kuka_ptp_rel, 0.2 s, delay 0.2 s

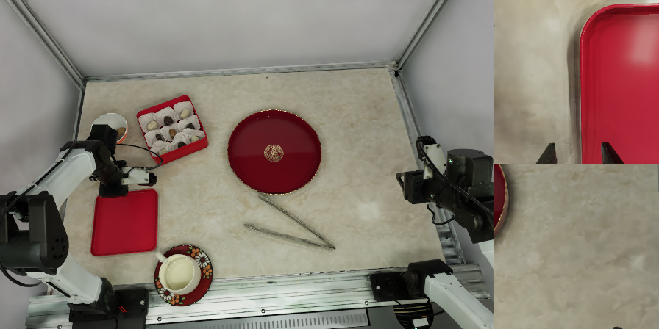R joints 4 50 51 -52 -1 0, 245 -377 207, 62 6 -78, 9 -100 -1, 43. L joints -3 105 67 -53 0 85, 318 386 39, -1 1 -100, -100 -3 1, 32. Camera -10 37 927, 40 -2 -92, -6 -100 0

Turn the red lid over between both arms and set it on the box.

R: GRIP(43.6)
L: PTP_REL {A1 -0.01, A2 0.52, A3 -0.43, A4 0.95, A5 0.00, A6 -0.02}
L: GRIP(32.0)
